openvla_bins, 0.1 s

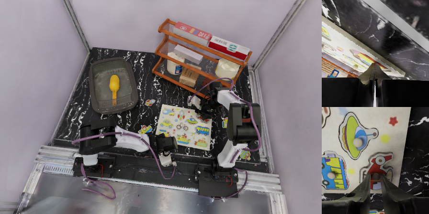R 240 53 1050, -39 40 83, 16 -85 49, 12. L 10 163 1005, 28 6 96, -86 47 22, 0. Camera 975, 1 -48 -88

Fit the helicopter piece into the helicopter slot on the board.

128 129 128 128 128 128 0 128 128 128 128 128 128 0
